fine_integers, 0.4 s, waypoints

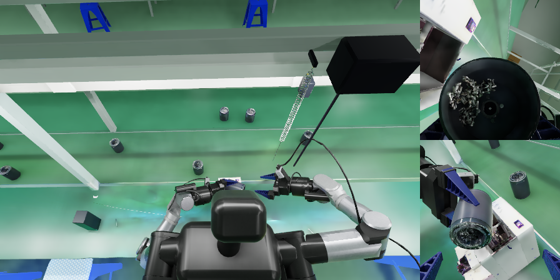R 337 -185 269, 29 88 -38, 84 -42 -34, 102. L 336 -66 219, 35 -89 -30, 50 -10 86, 69. Camera -107 36 1345, 55 2 -83, 0 -100 -3
33674,-18532,26925,-18909,-8929,-9664,10228,33622,-6573,21950,17264,7417,-469,6904

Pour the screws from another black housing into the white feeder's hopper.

33658,-18533,26915,-18909,-8928,-9664,10276,34276,-5483,21773,15226,8522,-1984,4608
